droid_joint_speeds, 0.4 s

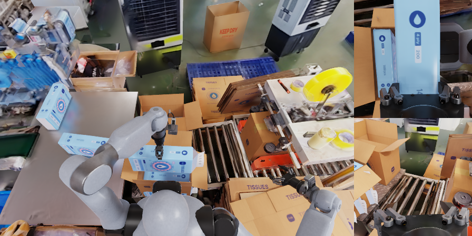R joints -123 37 108 93 38 -23 -78, 302 -568 513, 71 39 -58, 50 -87 3, 90. L joints 74 83 -60 -102 -88 29 71, 336 62 634, -10 0 -100, -99 3 10, 74. Camera -114 -41 1619, 57 2 -82, 2 -100 -1

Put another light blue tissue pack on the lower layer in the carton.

[0.00, 0.00, 0.00, 0.00, 0.00, 0.00, 0.00, 0.00, 0.44, -0.02, -0.03, -0.22, -0.09, 0.06, -0.56, 0.62]
